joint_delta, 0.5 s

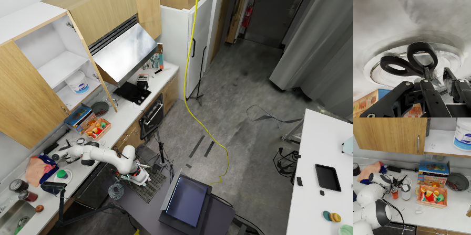R joints 33 72 -16 -60 -42 147 106, 811 258 50, 59 -34 -74, 62 77 14, 24. Camera -697 215 1871, 35 -47 -81, -80 -60 0

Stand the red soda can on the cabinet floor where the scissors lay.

R510323515342493489434504
